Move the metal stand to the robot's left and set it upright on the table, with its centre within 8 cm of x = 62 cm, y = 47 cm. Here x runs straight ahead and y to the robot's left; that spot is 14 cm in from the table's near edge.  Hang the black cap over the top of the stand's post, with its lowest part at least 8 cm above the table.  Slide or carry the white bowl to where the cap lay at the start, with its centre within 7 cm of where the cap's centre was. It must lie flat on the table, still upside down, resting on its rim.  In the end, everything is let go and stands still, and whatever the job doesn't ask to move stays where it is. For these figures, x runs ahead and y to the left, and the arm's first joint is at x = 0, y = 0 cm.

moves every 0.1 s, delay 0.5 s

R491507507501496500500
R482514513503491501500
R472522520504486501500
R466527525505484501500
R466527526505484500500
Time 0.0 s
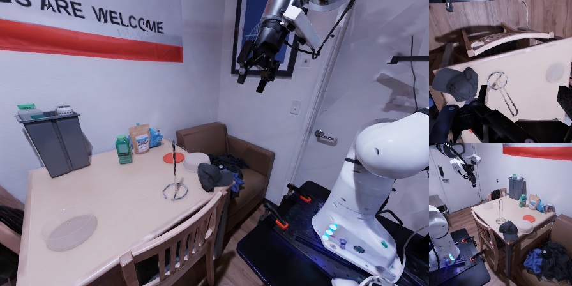C524 R527511373472596491422472444088e642464311

R465527527506483500500
R465525528506482500500
R464522528506482501500
R463521529506482501500
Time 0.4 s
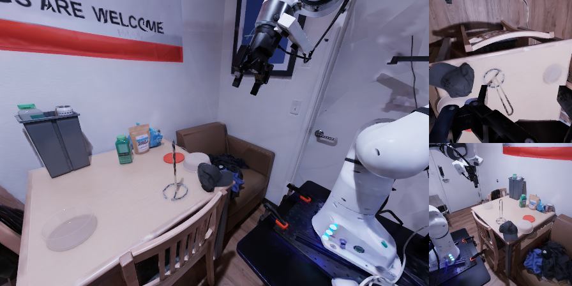C524 R522515376472596491427472438088e640462314

R463521530506482501500
R463521530506482501500
R462521530506482500500
R461522531506482500500
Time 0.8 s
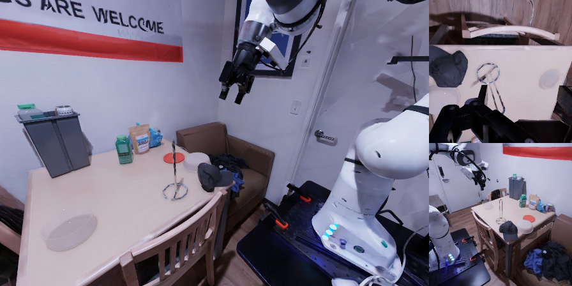C524 R512525382473596491438475425088e631457322

R461522531506482501500
R460523531506482501500
R460523531507482501500
R461522531507482501500
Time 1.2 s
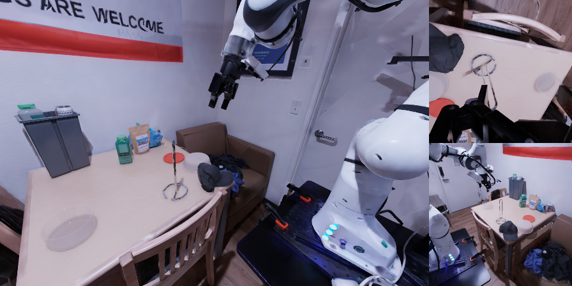C524 R503532389473596492452479415088e622454330

R460522531507481501500
R460523531506481501500
R460523531506482501500
R460524532507482501500
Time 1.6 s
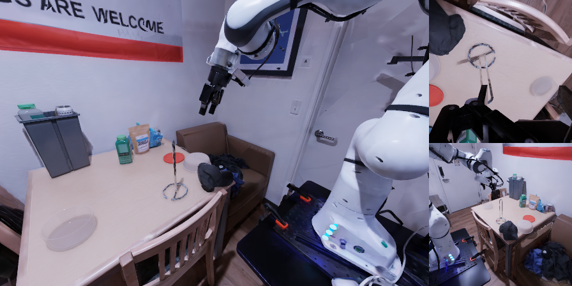C524 R492541397473596492469484406088e609452340

R459524532507482501500
R461522530507483501500
R469515524505487501500
R473512522505489501500
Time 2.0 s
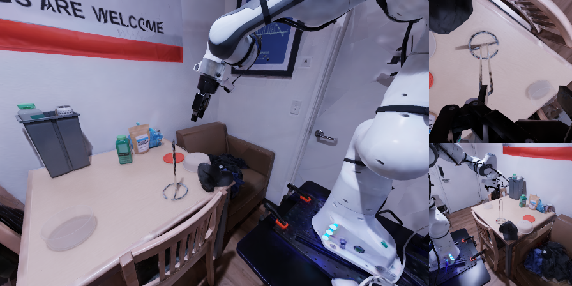C524 R482548404473596492486488402088e598454348

R476509520504490501500
R478507518504490501500
R480507517504491501500
R483506516504493501500
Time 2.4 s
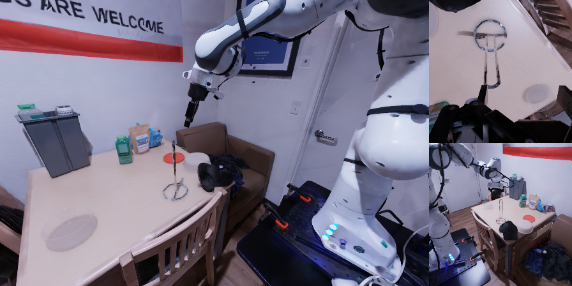C524 R473555410474596493500493400088e588457355

R486505514504494501500
R487504513503494501500
R488503512503495501500
R488503512503495501500
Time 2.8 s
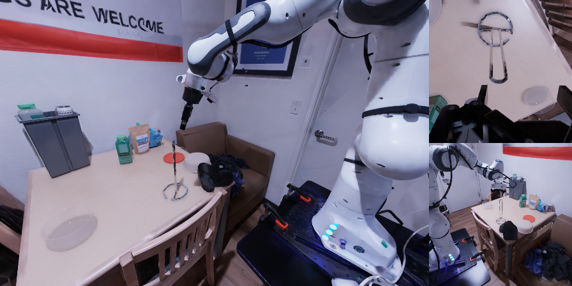C524 R467560414473596493510495401088e582460359

R489502512503495500500
R491501511503496500500
R493500509502497500500
R495499507502498500500
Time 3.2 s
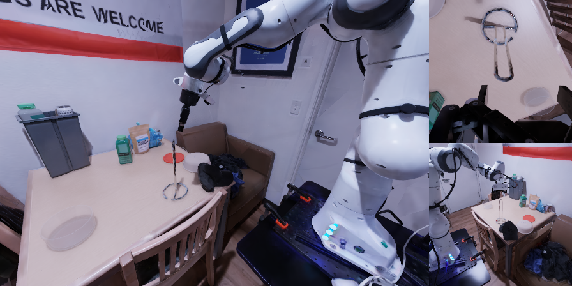C524 R465562416473596493514497401088e579462361

R496498506
R496497506
R496497506
R497498505
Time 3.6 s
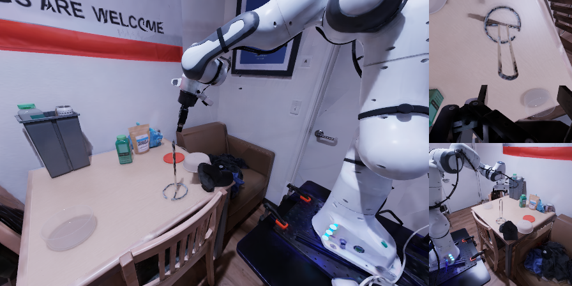C524 R463563418473596493517498402088e577463363

R498499503
hold
hold
hold
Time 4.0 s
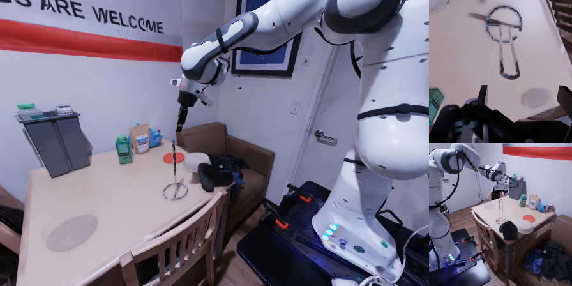C524 R462562419473596494518499402088e577463363

hold
hold
hold
hold
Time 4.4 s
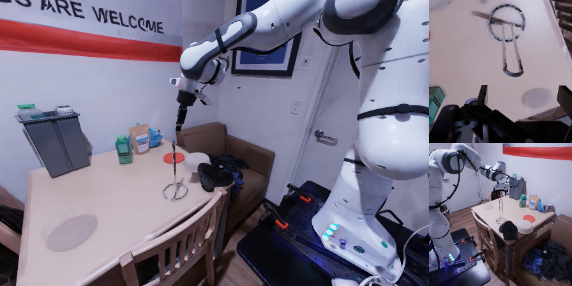C524 R461562419473596495519500402088e576464364

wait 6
R498511499
R495522499
R491535498500502500500
R487546498
R485543500501503502500
R485541500501503502500
R485535499501504502500
R486529499501504503500
R486524499502504503500
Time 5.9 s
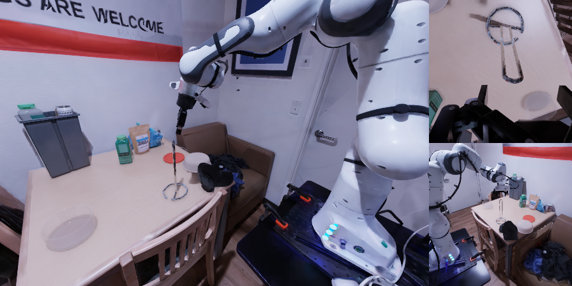C524 R461567419475597494519499402088e574465365

R487518499501504503500
R488515499501504502500
R489512499501504502500
R488511499501504502500
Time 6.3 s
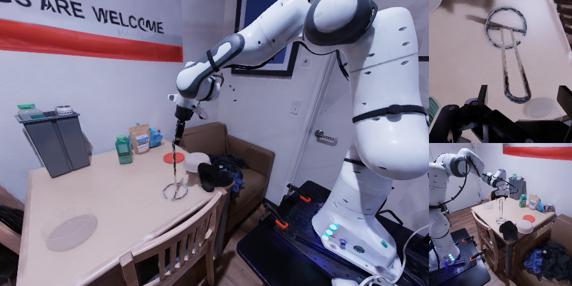C524 R459580419475597494518498402088e569469368

R488511499501504503500
R488511500501503503500
R488511500501503502500
R489509500501503502500
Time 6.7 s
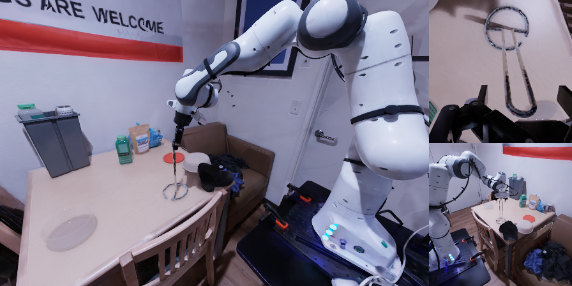C524 R458585419475597494518498402088e567472369

R490506500501503502460
R491504500501503503460
R491502500502503503460
R491502500501503503460
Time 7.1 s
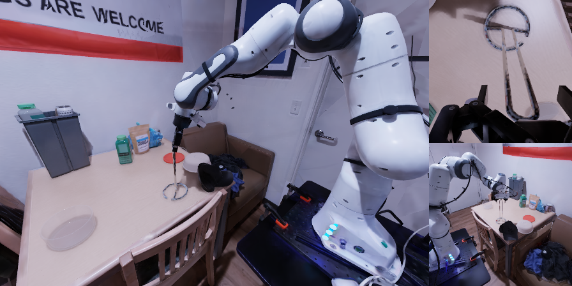C524 R457588418475597494518498402088e566473370

R492502499501503502460
R494503498501503502466
R496502499500503501476
R498502499500502501480
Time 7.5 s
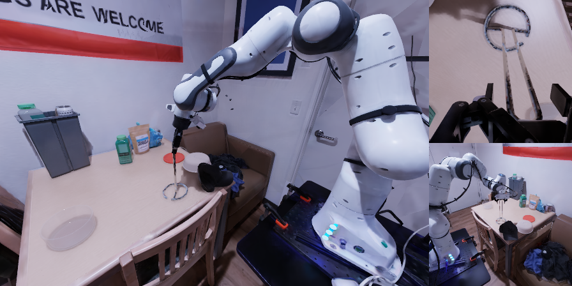C524 R456589419475597494518498402065e565474370

R499502500500501500480
R499502500500501500480
hold
hold
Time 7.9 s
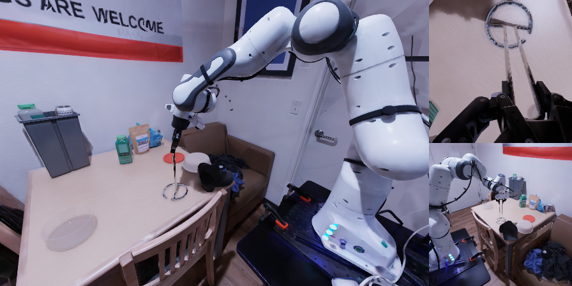C524 R454589418473596495516500401040e564474370

hold
hold
hold
R500502500
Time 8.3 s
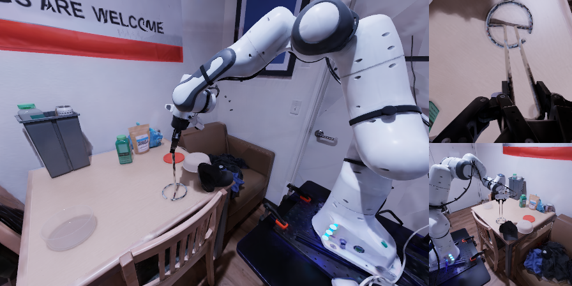C524 R454589418473596495515499401040e564474370

R500502500
R500502500
R501502501
R501502501
R501502501
R501502500
R500495500
R499488499
R497480497
R495472495500499500490
R491469489500498500490
R488468485500497500490
R485472478500496499490
R483476474500495498490
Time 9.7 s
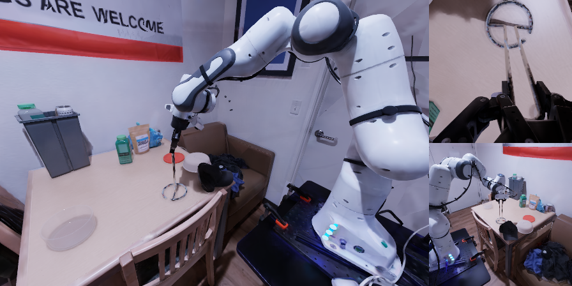C524 R454589418473596496515500401040e564474370

R479480469500494498490
R475483467500494498490
R480486476500495498490
R478487477500495498490
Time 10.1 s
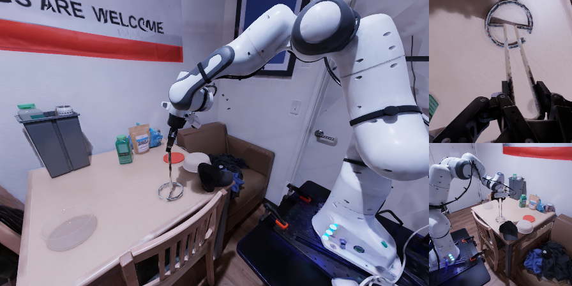C524 R450586415471596496516500401040e563474368

R476488477500494498490
R476487477500494498490
R472487473500494498490
R470486471500494498490
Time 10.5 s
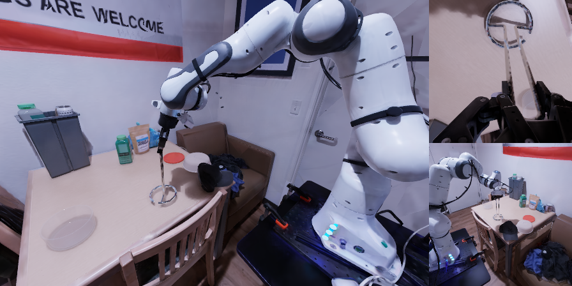C524 R443584405471596494521500402040e561475365

R477486479500495498490
R477486481501495498490
R478486483501495498490
R484486489501497498490
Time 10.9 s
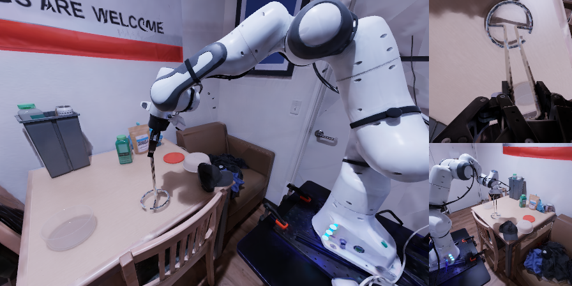C524 R435584397472596493526500403040e557477364

R485489489500497498490
R486492490500497498490
R490492494500497498490
R492495496501498498490
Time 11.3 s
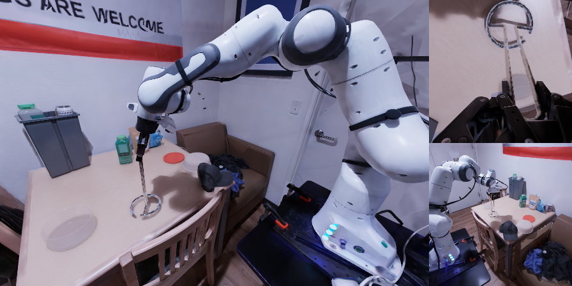C524 R428584388472596491530500405040e553481362

R494497498501498498490
R495497498501498498490
R496496500
R497495502
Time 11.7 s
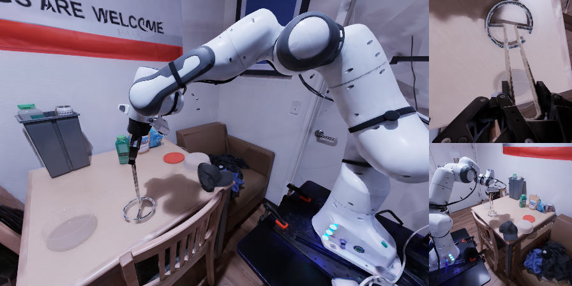C524 R422585382472596490533500406040e550485361

R498494504
R500494504
R500497504
R500499504
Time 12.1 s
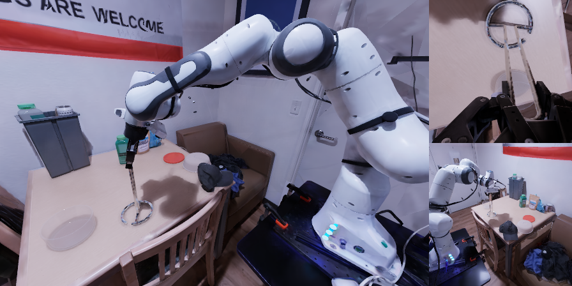C524 R421589381473596490534500406040e548487361

R501499505501499498540
R501499505501499498540
R502499505501499498540
R501497505501499499530
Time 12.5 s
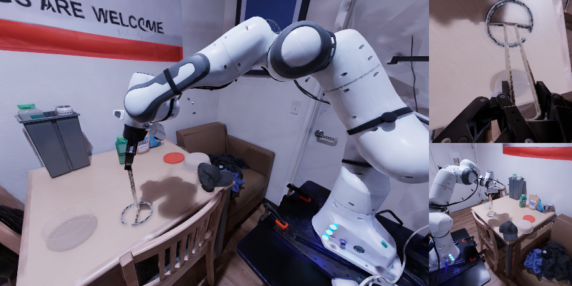C524 R420589380473596490534500406040e547488361

R501494505501499499521
R501492505501499499511
R501493504
R502495502
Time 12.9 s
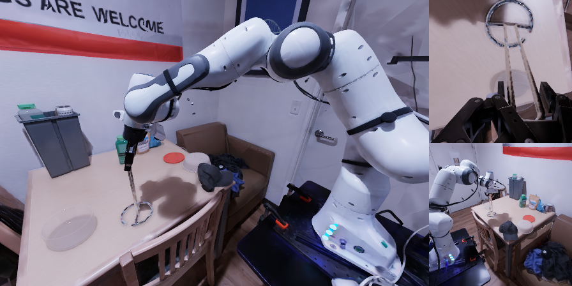C524 R420590380473596490535499406054e547488361

R504497501
R504499499
R503500499
R502500498
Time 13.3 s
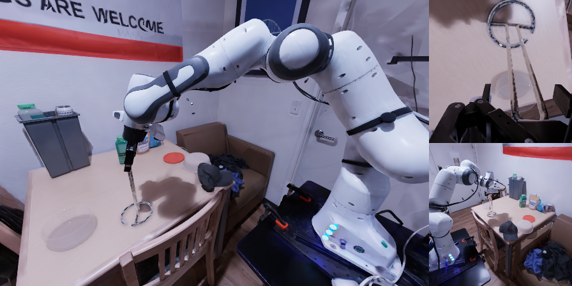C524 R420590381473596491535501406080e547489361

hold
hold
hold
hold
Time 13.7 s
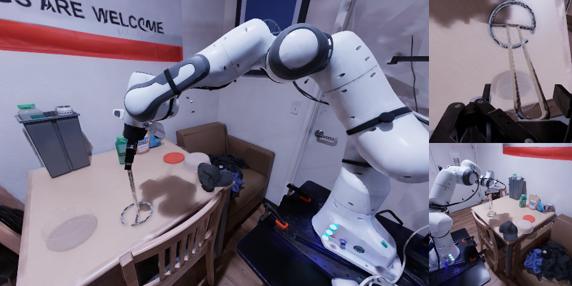C524 R420589382474596490535500406080e547489362

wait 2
R504486502
R508472503
R517455506501499500508
R526444509501498500508
R532454510503491498506
R535470509506483496500
R536488508508477495500
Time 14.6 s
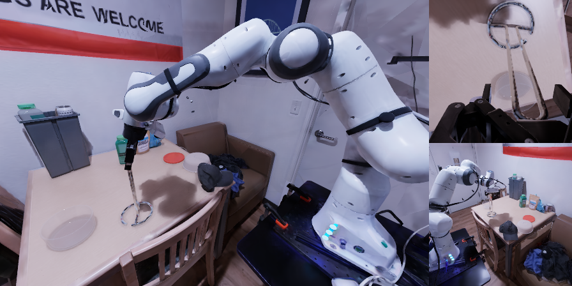C524 R420588381475596490535500406080e548488362

R535500508508474495500
R535505508508473495500
R536506509508473495500
R537505510508473495500
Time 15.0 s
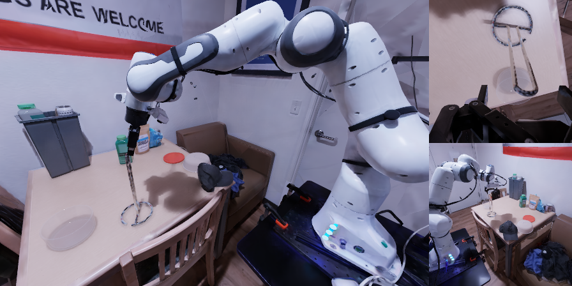C524 R424574385476597491538501408088e553481362

R537505509508472495500
R539508510508472495500
R540511510508472495500
R542516511507475496500
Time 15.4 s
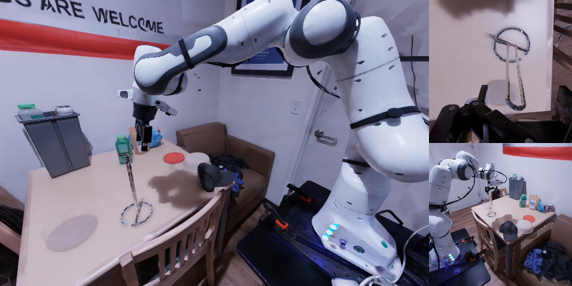C524 R434573389484599495561506421088e557477362

R543520511506478497500
R543522512505480499500
R532517508504485501500
R531518508504486501500
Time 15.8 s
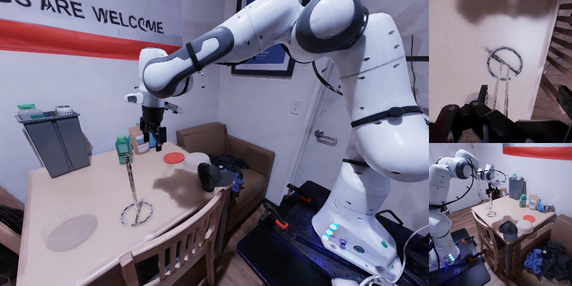C524 R443575393490599500578508438088e560474362

R531521508504485501500
R534525510504484501500
R527520508503488502500
R528520510503488502500
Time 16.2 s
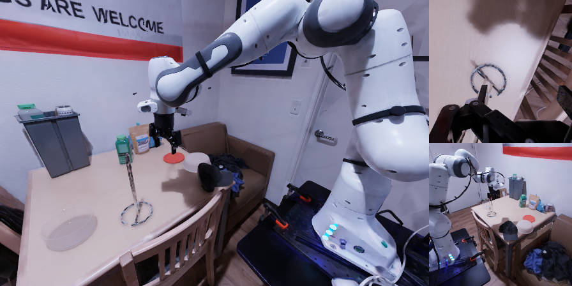C524 R454581397496600505589506455088e564471363

R529521511504487502500
R533524513504485501500
R527518510503488501500
R528519510503487501500
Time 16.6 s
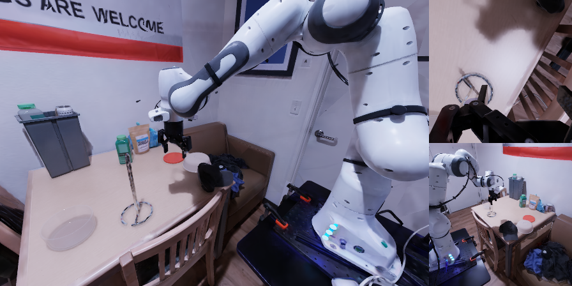C524 R464589401498600508594505467088e567469363

R529520511504486502500
R533524513504485501500
R527518510503488502500
R528519510503488502500
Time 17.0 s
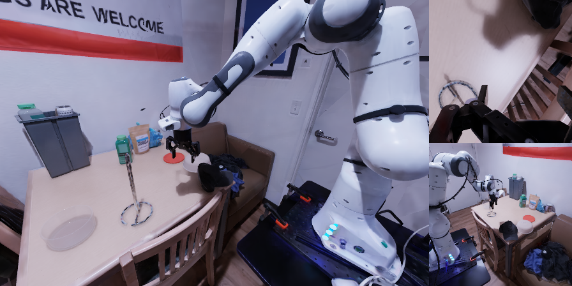C524 R473597404499599511597503477088e568469364

R528520511504487502500
R531523512504486501500
R526519509503488501500
R522517508502489501500
